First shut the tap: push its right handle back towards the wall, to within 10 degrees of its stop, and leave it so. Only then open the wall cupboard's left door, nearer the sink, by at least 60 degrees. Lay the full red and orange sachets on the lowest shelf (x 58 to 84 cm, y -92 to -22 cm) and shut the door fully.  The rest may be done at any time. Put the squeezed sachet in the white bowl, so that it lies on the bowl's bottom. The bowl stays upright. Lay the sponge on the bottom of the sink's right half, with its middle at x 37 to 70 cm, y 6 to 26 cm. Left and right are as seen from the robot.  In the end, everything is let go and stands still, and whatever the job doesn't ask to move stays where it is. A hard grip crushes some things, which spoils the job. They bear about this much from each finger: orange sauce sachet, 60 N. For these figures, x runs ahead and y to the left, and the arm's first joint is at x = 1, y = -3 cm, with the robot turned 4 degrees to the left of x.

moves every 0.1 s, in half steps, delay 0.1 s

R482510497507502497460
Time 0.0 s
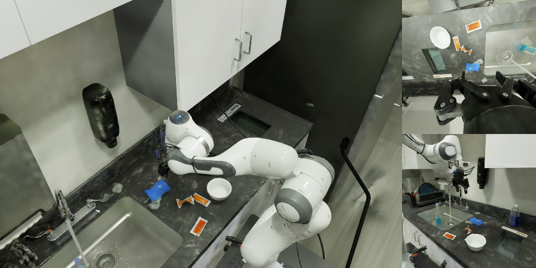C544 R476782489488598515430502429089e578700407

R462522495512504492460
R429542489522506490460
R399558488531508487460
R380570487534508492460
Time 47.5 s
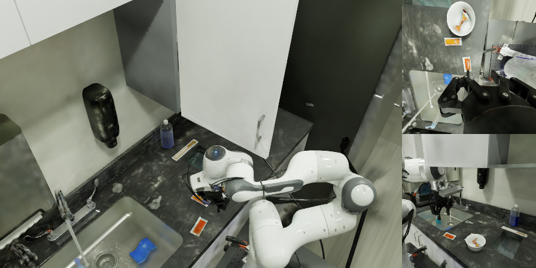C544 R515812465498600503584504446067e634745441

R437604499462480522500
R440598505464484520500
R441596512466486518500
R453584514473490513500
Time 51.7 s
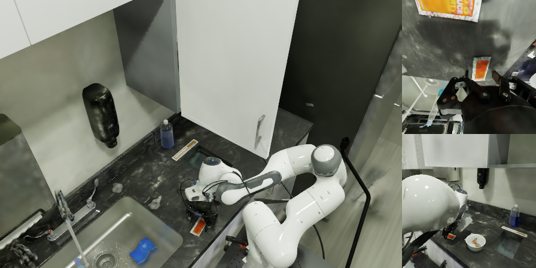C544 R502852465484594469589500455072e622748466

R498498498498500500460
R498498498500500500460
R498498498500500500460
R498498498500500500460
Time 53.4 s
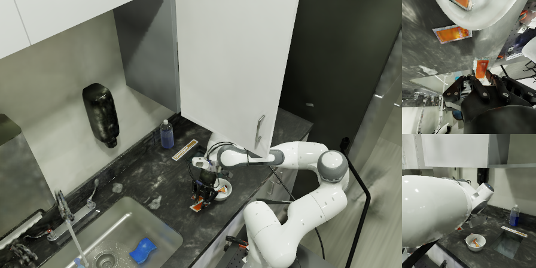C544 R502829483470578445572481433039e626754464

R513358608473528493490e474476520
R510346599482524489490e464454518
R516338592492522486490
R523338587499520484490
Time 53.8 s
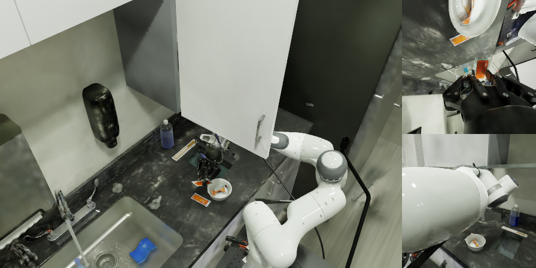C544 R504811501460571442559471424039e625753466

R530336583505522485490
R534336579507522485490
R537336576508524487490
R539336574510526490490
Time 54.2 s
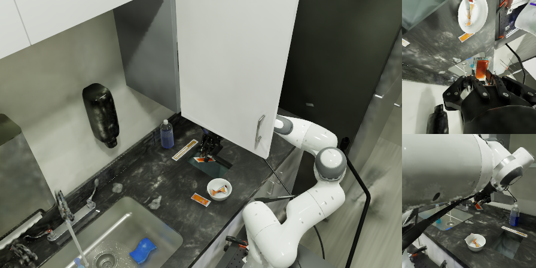C544 R506788515456575450546471416039e621745465

R540334570511530494490
R541334568513532496490
R541334568513534498490
R539334568513534498490
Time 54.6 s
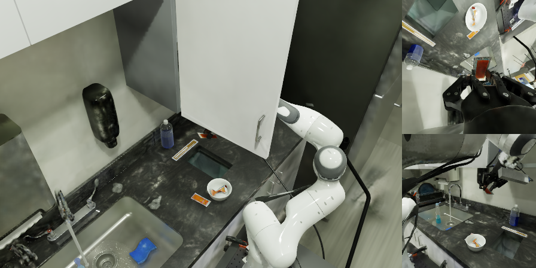C544 R510764529449579465529477407039e618737462

R530336570514536501490
R521338573516538503490
R507344583515542505490
R491348594517546507490
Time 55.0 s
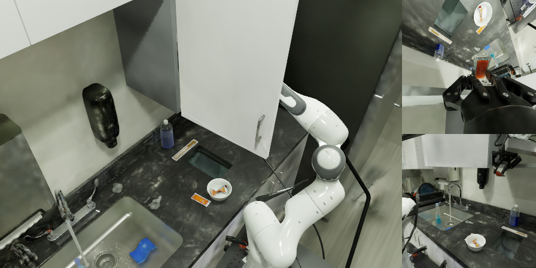C544 R515741542442580483509486401039e614730459

R470362610519548509490
R452374619518550511490
R436402629516548511490
R431426636514548511490
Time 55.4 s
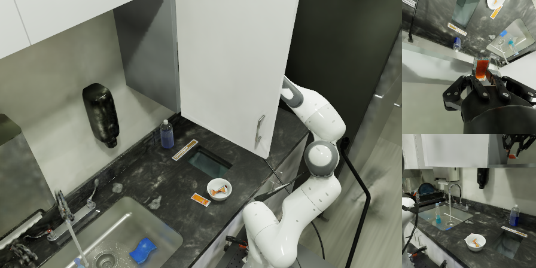C544 R511722558435576506485495401039e607723459

R438450617513540508490
R450462599511534504490
R475474560508522501490
R492480533506514499490
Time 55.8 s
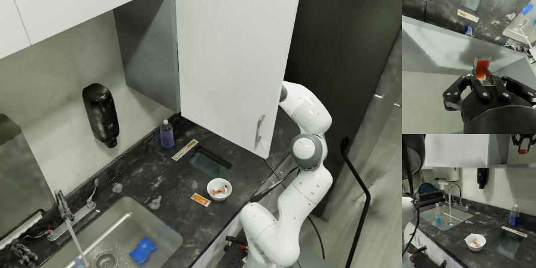C544 R500716575433571523466498406039e597720463

R505484517505508497490
R508486510505504497490
R507490507505504497490
R505492505505502497490
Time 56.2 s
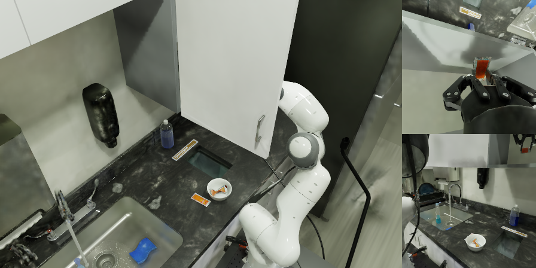C544 R500714578433570526462498407039e595720464

R504494503
R504496501
hold
hold
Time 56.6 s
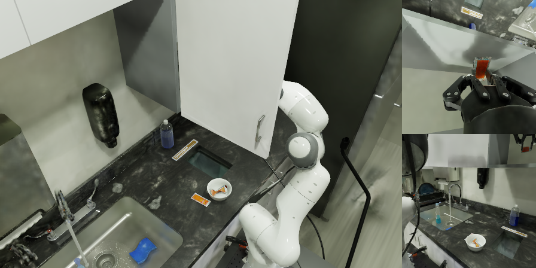C544 R500713578434570527461500408039e594719464

hold
hold
hold
hold
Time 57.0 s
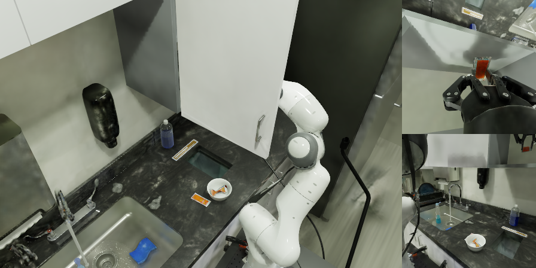C544 R500713578435571528461501408039e594719463

hold
hold
R496502497
R484514507
R471528517500502500490
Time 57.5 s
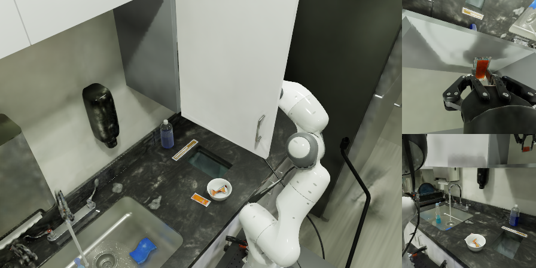C544 R500713578435571528461501408039e594719464

R459542525
R450552530500504502490
R457552525
R466548518
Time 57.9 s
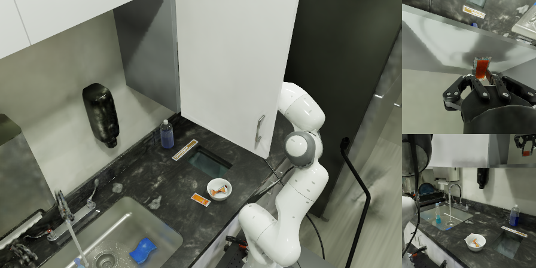C544 R496719582435571529461502408039e593719465

R477538512
R482532507
R485520503
R487512502
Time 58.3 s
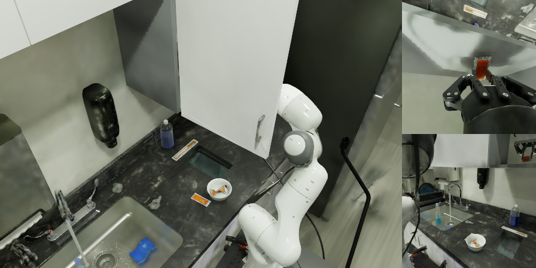C544 R494725584436571530460502408039e592720466

R490506500
R490504500
R492504501
R492504501
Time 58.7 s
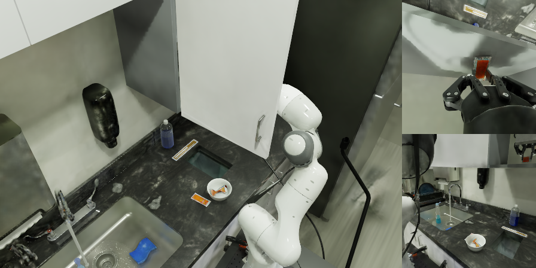C544 R493725584436571530460502408039e592720466

R492504501
R492502499
R492500499
R494496497
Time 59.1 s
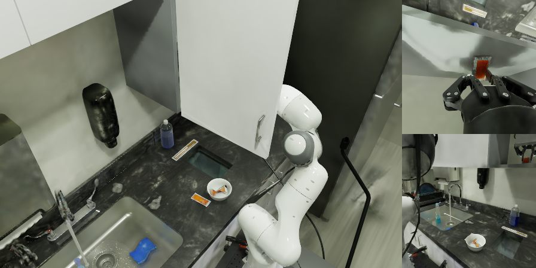C544 R493726584436571530459501409039e593721467

R496498497
hold
hold
hold
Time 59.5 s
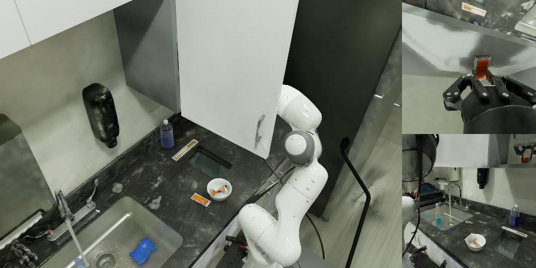C544 R492726584435570529459500409039e593721467

hold
R502500500498500498528
R502500500498500498528
R502500500498500498528
R502498500500500498520
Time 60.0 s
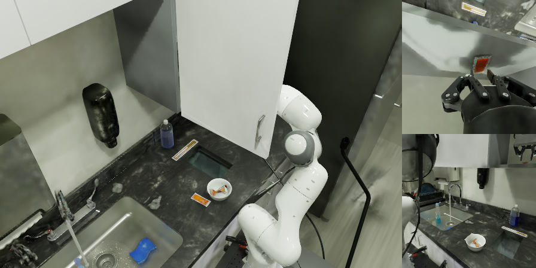C544 R492726584435570529459500409052e593721467

R514478492500500498510
R523456486
R551436454496490499500
R575424424490480498500
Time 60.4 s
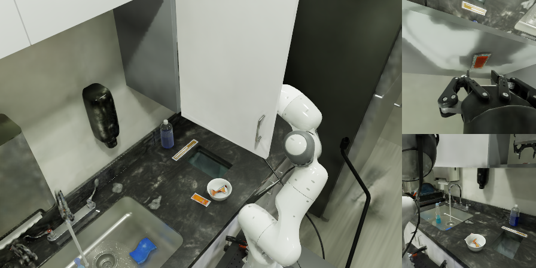C544 R493723583434570529460501408067e593721467

R595444391486460499500
R601468370482444501500
R592516362479430504500
R580552360478420508500
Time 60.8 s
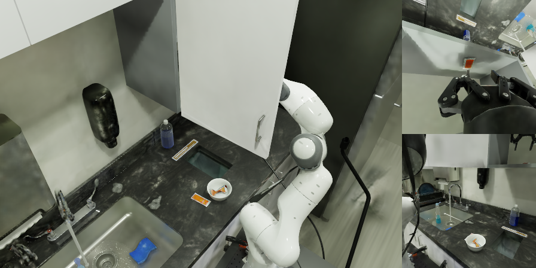C544 R506716569434574514474495403067e598721464

R563586367478416510500
R550602371479414513500
R534616378479414515500
R523624382481416517500
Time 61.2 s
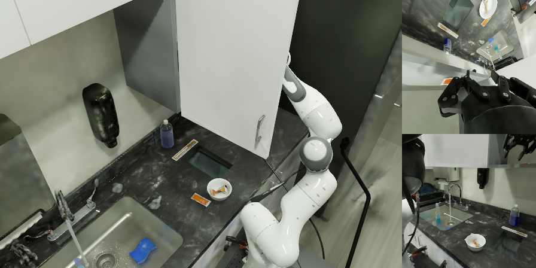C544 R519730551436575480512484402067e606729467

R512632390482418519500
R507636394482420519500
R506640399484422521500
R507642404486426522500
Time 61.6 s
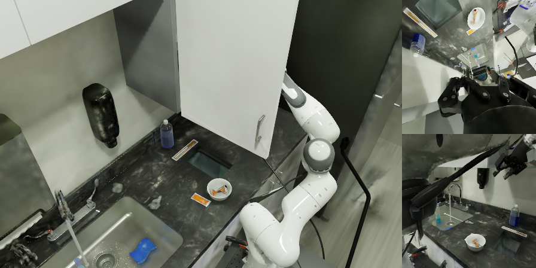C544 R522752537447569450549476416067e610740472

R510646410490428523500
R512648413491430525500
R507648414495432528500
R505648416497432530500
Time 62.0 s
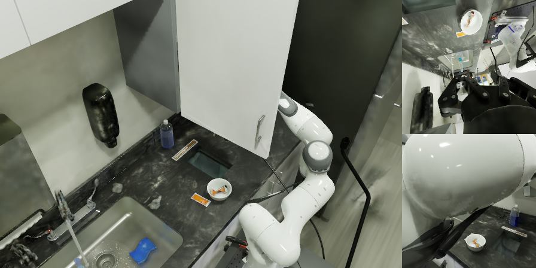C544 R523775526463562431576477439067e612752478

R495646418501430531500
R486644418505426531500
R473632426511424528500
R465620433518422526500
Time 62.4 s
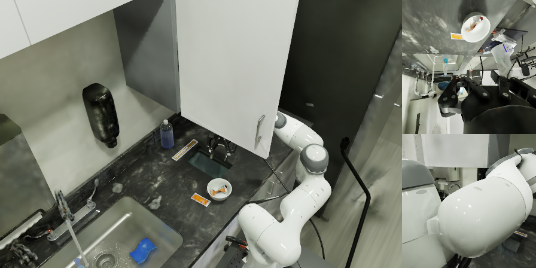C544 R522799516482560422594487468067e611764483

R460604442522420524500e459506527
R460592450526420525500e459488523
R462584461528422523500
R463582471530424524500
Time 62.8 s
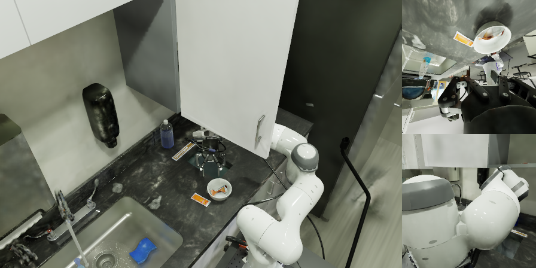C544 R514817508505568427600499506067e604769488

R465578478532424524500
R467576482532424524500e479466504
R470568484530424524500e486462499
R475562489531424522500
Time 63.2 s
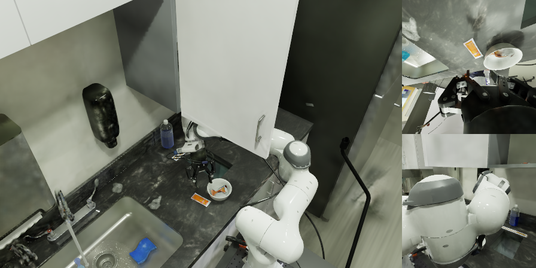C544 R507829506521581445590505543067e597769492

R483548495531426520500
R486538499531428518500
R490526498526438515500
R494516497520448512500
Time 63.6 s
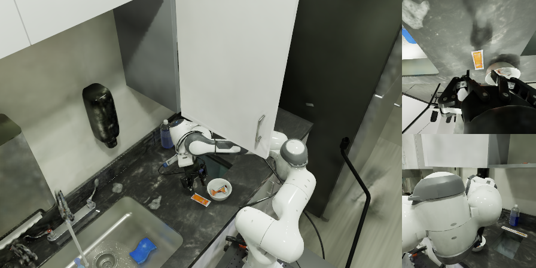C544 R502837506528591469569504572067e595768492

R501506496513466506500
R507502497508480503500
R511500498502488502500
R511498498500492502500
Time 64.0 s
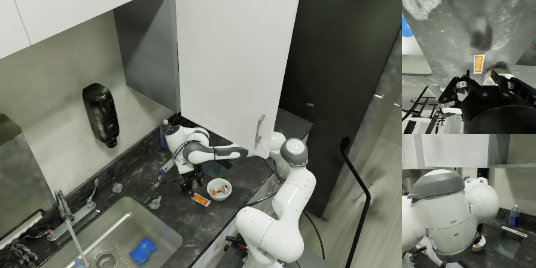C544 R500838506529594480558500582067e595767492

R511498496500492502500
R511498496500494502500
R511498496
R511500496
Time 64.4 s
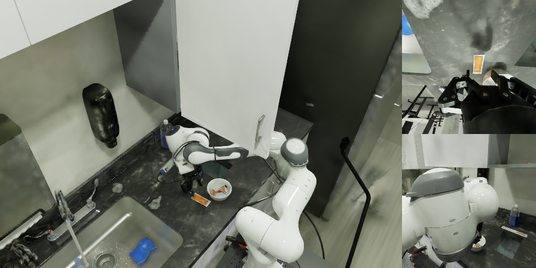C544 R500838506529594481555500583067e595766492

R507500495
R503502494
R499502494
R499502494
